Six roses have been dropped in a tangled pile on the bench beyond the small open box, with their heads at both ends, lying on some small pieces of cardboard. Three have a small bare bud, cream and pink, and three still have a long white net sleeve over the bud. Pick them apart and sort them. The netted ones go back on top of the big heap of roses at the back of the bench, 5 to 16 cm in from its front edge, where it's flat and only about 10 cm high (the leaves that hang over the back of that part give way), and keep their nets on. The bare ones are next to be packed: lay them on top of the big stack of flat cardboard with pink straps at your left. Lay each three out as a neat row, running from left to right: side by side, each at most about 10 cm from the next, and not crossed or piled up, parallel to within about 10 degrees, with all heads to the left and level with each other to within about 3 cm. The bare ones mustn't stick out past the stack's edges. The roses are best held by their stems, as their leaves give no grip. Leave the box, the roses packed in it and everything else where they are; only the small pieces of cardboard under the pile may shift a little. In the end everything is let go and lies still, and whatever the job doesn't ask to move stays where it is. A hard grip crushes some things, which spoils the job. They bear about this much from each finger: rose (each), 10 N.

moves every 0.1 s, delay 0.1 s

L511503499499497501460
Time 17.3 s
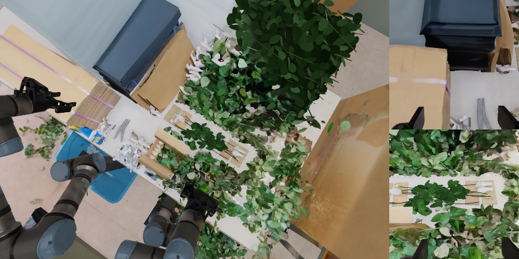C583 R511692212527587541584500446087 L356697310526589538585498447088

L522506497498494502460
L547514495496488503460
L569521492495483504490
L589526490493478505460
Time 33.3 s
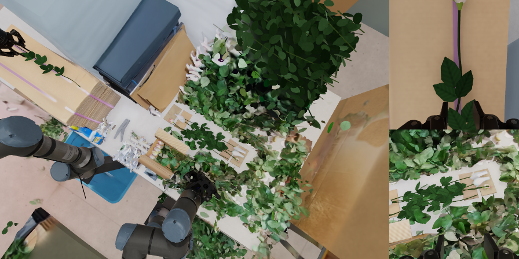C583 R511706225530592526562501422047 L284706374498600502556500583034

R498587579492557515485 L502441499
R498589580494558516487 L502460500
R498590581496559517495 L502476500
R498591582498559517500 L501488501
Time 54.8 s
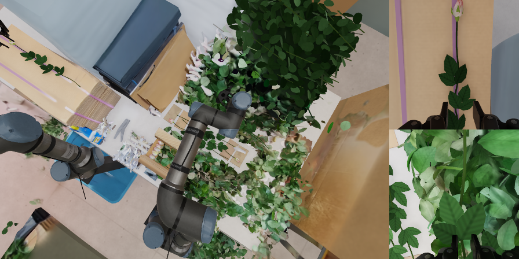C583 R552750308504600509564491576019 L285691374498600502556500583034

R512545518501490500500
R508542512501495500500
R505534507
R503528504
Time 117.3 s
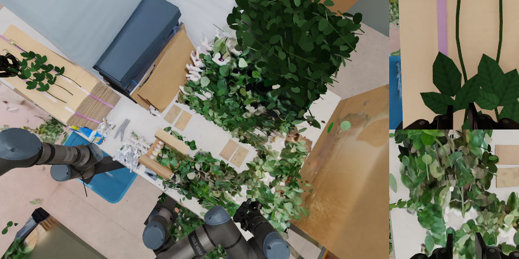C583 R561719181500600506557495582030 L270721352498600501556500583021

L499501500501500501513
L499499500501500501508
hold
hold
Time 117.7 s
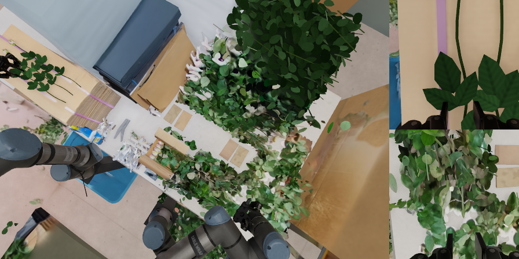C583 R561719181500600506557495582030 L270721352498600501556500583034

hold
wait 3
L501492500
L501483500
L501462500
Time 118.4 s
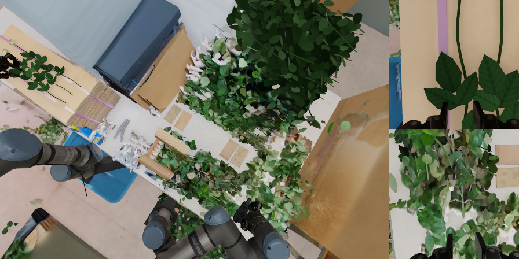C583 R561719181500600506557495582030 L270721351497600502556500583034

L502443500
L502429500
L502420499
L502428499
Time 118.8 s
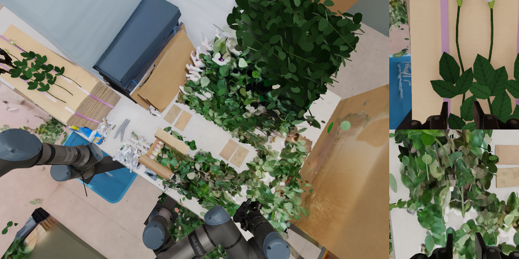C583 R561719181500600506557495582030 L270709351497600502556500583034

L502439499
L502458500
L502474500
L501487501
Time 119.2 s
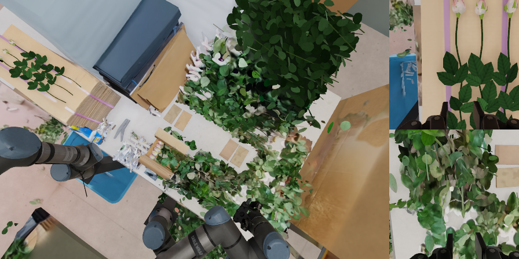C583 R561719181500600506557495582030 L271694351497600502556500583034

L501494501
L500498501
hold
hold
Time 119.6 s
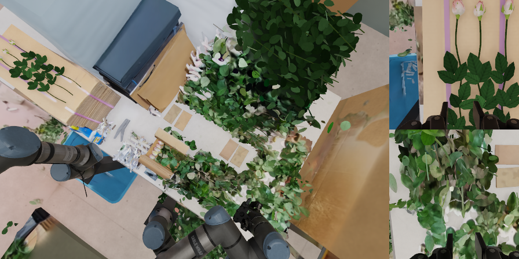C583 R561719181500600506557495582030 L271691351497600502556500583034

hold
hold
hold
hold
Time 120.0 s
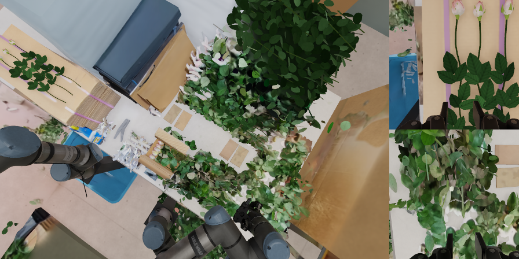C583 R561719181500600506557495582030 L271691351497600502556500583034

hold
hold
hold
hold
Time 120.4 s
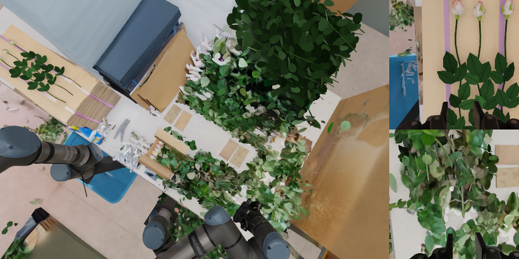C583 R561719181500600506557495582030 L271691351497600502556500583034

hold
hold
hold
hold
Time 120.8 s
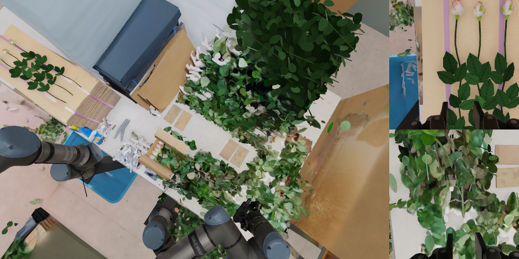C583 R561719181500600506557495582030 L271691351497600502556500583034

done
